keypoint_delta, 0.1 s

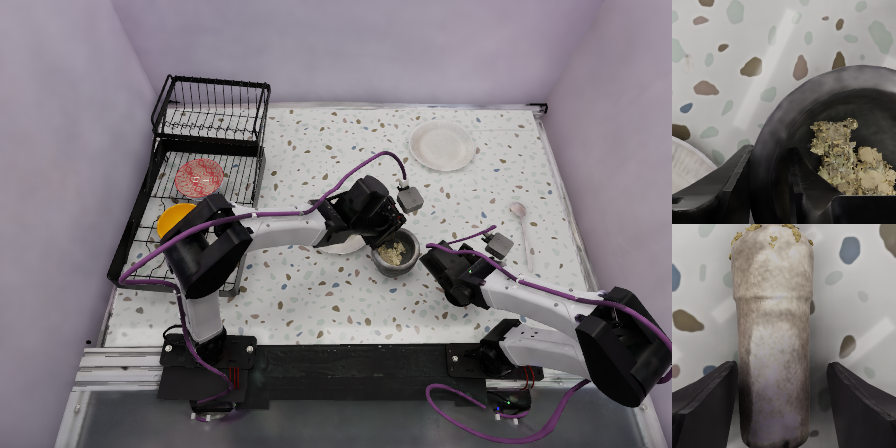R 317 923 370, 47 68 57, 78 0 -63, 52. L 129 860 457, 69 64 33, 44 -1 -90, 19. Camera 942, 1 87 49, 100 -1 0

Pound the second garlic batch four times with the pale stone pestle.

R501491500503497500503496501 L500500500492500517509500483
